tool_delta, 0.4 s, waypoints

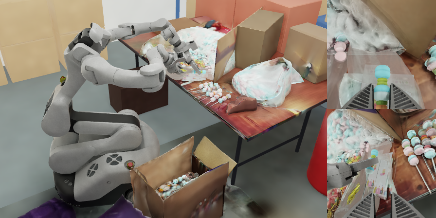R 109 923 1768, 42 64 64, 21 62 -76, 25. L 235 1017 1928, 60 80 -2, 1 -3 -100, 25. Camera 1674, 0 56 83, 100 0 0

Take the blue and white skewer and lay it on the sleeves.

R500500500500500500501 L495502508501500502499
